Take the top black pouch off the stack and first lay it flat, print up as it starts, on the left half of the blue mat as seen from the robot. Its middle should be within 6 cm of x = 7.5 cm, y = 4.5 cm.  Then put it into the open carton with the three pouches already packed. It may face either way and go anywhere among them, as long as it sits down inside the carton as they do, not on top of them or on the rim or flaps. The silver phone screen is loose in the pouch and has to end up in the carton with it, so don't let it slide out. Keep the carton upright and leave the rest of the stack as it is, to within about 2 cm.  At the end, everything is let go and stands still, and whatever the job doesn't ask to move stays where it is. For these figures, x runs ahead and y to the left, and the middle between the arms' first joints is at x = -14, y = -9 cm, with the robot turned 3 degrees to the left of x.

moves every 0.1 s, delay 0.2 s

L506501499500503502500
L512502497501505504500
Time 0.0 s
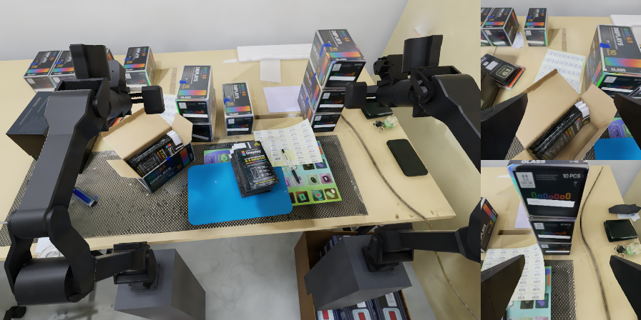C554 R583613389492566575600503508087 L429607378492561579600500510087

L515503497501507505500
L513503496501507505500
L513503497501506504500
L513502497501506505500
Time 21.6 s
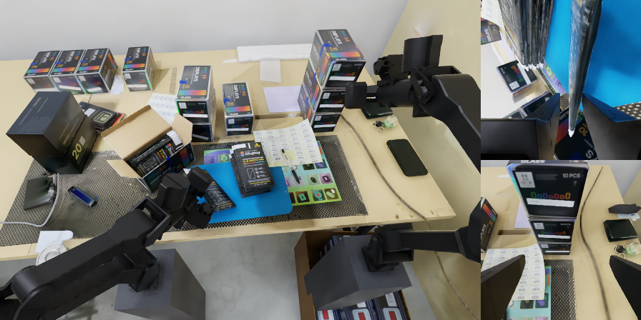C554 R584613389492566575600503508086 L469661347531559575449577461021

L502508500495505498510
L501508501495505498519
L501508501495505498510
L501509501495505498519
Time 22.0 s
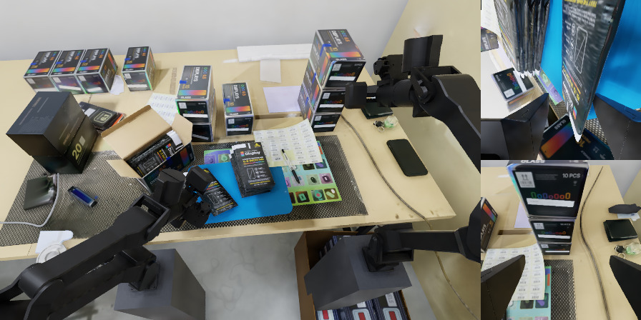C554 R584613389492566575600503508086 L470664347537562569448576460045

L501508501495505498510
L498505499497503499506
L495501496
L495499495
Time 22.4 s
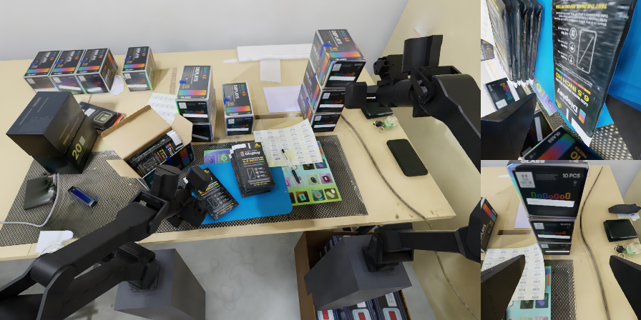C554 R584613389492566575600503508086 L470667347543565562448574458066

L495500496499500501500
L495500497
L495500497
L497500497
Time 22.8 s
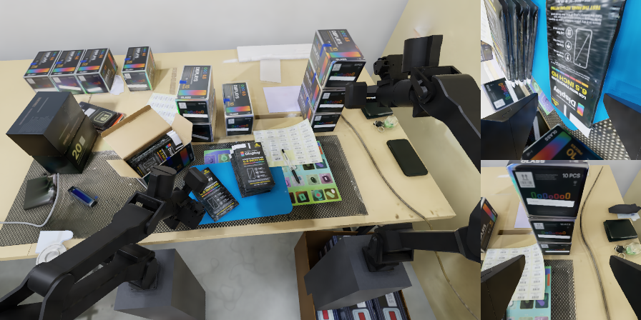C554 R584613389492566575600503508086 L468667345543566561447574458065

L497501497
L497500497500500501500
L496500497
L496500497
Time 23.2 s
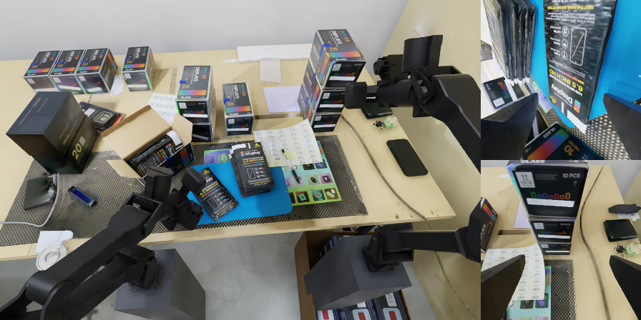C554 R584613389492566575600503508086 L467667344543566561447574458065

L495500497
L496500497499500500500
L496500497
L497499497
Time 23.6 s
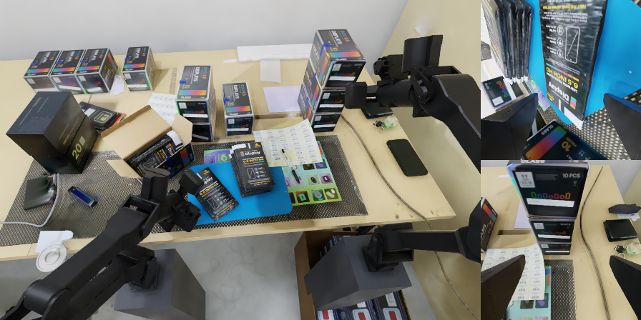C554 R584613389492566575600503508086 L465667343543567561447573457065

L497500498500500501500
L498500499
hold
hold
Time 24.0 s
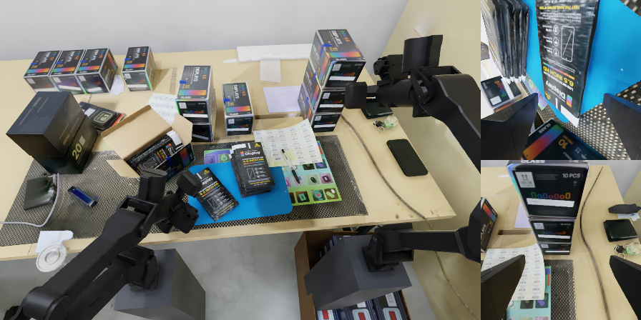C554 R584613389492566575600503508086 L464667342542567561446572457065

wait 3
L503498503499500500500
L507494508498501500500
L508494510497502500500
L507494511
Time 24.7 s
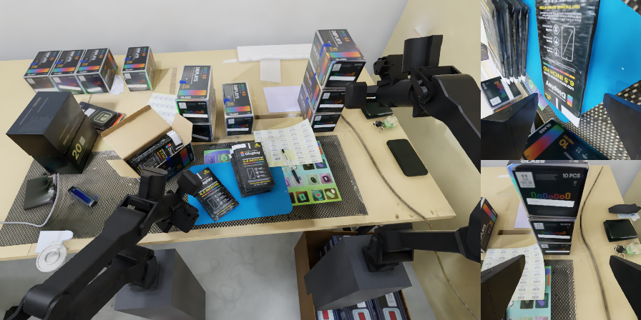C554 R584613389492566575600503508086 L465666343542568559445571457065

L506494509498502500500
L507496510
L508498512499501500500
L509500512498501500500
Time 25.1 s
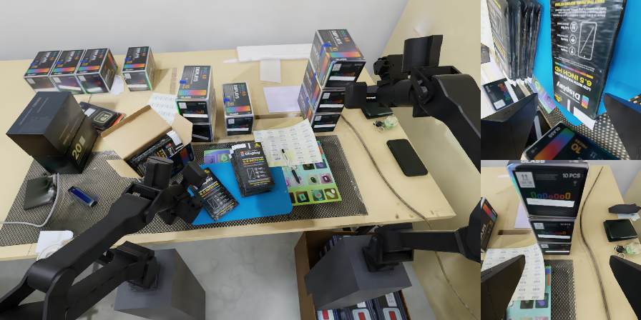C554 R584613389492566575600503508086 L467664347543570557445570456065

L508500512
L508500512499501500500
L508503511498501500495
L508505511497501501495
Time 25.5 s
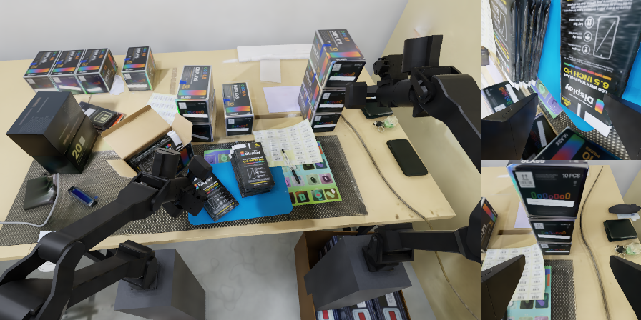C554 R584613389492566575600503508086 L471664352544571554443569455065

L508506511498502501500
L508506511498502500500
L507506509
L504506505
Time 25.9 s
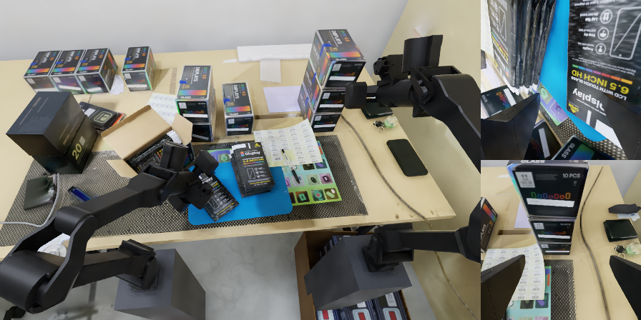C554 R584613389492566575600503508086 L474666356545573551442567454061

L501507501
L499509500
L499509500
L500505496499501500500
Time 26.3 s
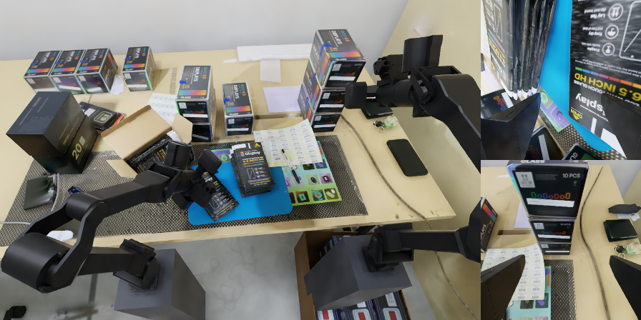C554 R584613389492566575600503508086 L476669358545573550442567455061

L500504492
L501504487497502499500
L501504483497502499500
L501504486497502499500
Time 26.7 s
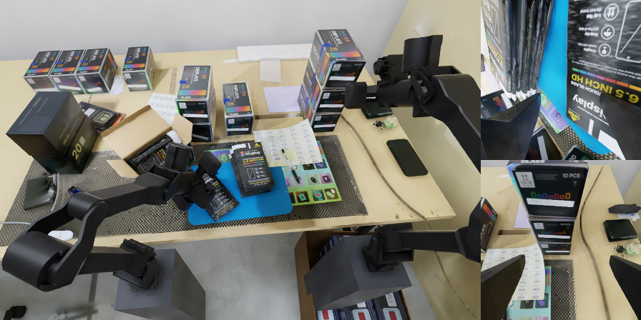C554 R584613389492566575600503508086 L476669357547573551442568456060

L502503487497502499500
L502503484497502499500
L502503486
L502505486497501499500
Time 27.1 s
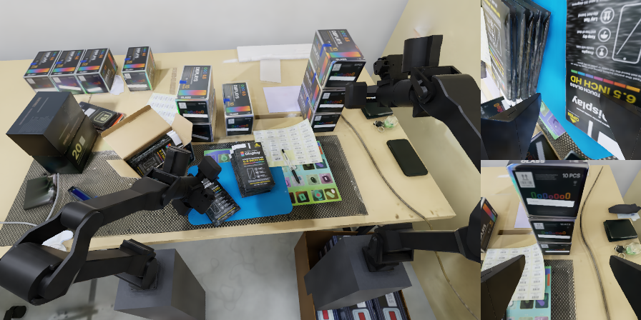C554 R584613389492566575600503508086 L477669352549573548442568456059

L503504485497502499500
L503503487497502499500
L503503487497502499500
L504504485497502499500
